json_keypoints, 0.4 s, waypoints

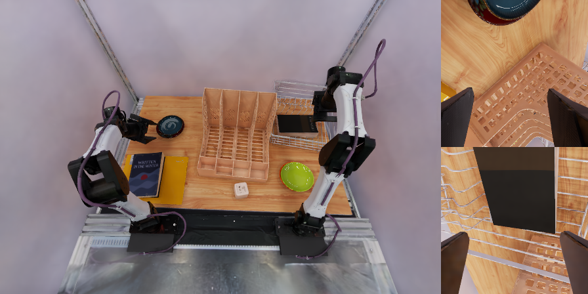R 461 -398 219, 29 -29 -91, -93 15 -34, 82. L 391 345 156, 61 -25 -75, 70 -27 66, 60. Camera -108 12 855, 51 2 -86, 2 -100 -1
{"right": {"points": [427.0, -363.2, 328.3, 508.8, -405.0, 235.8, 414.1, -390.1, 201.4]}, "left": {"points": [317.8, 374.2, 246.0, 419.2, 333.9, 182.1, 363.2, 355.5, 129.5]}}

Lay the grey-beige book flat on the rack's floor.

{"right": {"points": [427.3, -363.5, 327.3, 509.6, -404.8, 235.1, 415.0, -390.1, 200.3]}, "left": {"points": [317.9, 374.3, 246.2, 419.5, 333.9, 182.5, 363.1, 355.7, 129.5]}}
